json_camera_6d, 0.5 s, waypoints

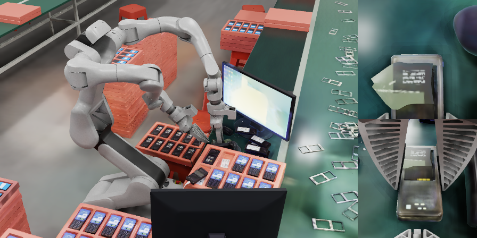R 139 109 2049, 72 64 27, -18 55 -82, 7. L 218 118 2035, 16 83 53, -19 55 -81, 45. Camera 1266, 0 -83 -56
{"right": {"position": [0.139, 0.109, 2.049], "rotation": [0.670, -0.540, -0.510, -0.178, 0.550, -0.816], "gripper": 0.007}, "left": {"position": [0.218, 0.118, 2.035], "rotation": [0.969, -0.026, -0.246, -0.191, 0.550, -0.813], "gripper": 0.045}}

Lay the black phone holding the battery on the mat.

{"right": {"position": [0.152, 0.111, 2.047], "rotation": [0.670, -0.538, -0.512, -0.181, 0.550, -0.815], "gripper": 0.000}, "left": {"position": [0.218, 0.119, 2.037], "rotation": [0.969, -0.025, -0.247, -0.193, 0.554, -0.810], "gripper": 0.037}}
